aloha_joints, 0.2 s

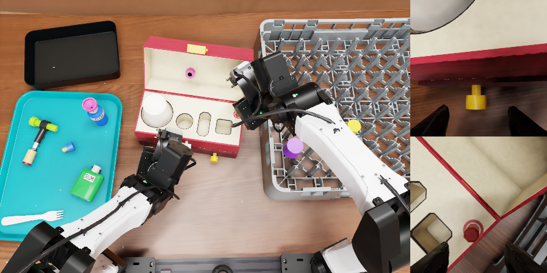R joints 24 96 75 -44 -6 -11, 370 -74 157, 39 28 -88, 58 -81 0, 40. L joints -34 81 29 -6 -28 -10, 286 140 56, 65 10 -76, -17 -95 -27, 45. Camera 32 36 907, 33 -1 -94, -2 -100 1
[-0.598, 1.414, 0.506, -0.101, -0.486, -0.178, 0.51, 0.410, 1.676, 1.312, -0.764, -0.103, -0.199, 0.46]

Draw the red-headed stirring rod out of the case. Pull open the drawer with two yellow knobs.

[-0.585, 1.432, 0.497, -0.068, -0.479, -0.166, 0.50, 0.419, 1.681, 1.299, -0.738, -0.097, -0.172, 0.45]
